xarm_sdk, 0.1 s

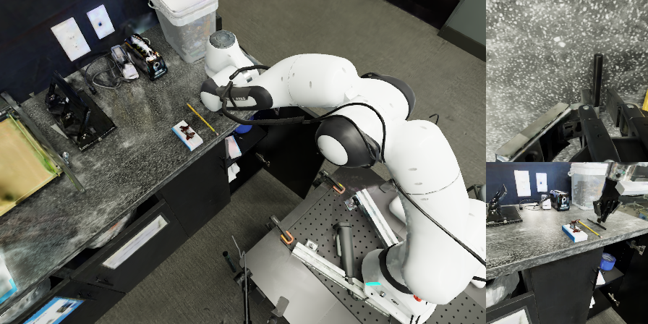R 782 46 415, 18 1 -98, -5 100 0, 22. Camera 173 422 1334, 35 -29 -89, -64 -77 0
arm.set_servo_cartesian([781.7, 46.0, 414.6, 179.9, 10.2, -177.0])
arm.set_gripper_position(209)

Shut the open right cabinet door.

arm.set_servo_cartesian([772.6, 45.5, 457.8, 179.6, 9.0, -177.0])
arm.set_gripper_position(207)
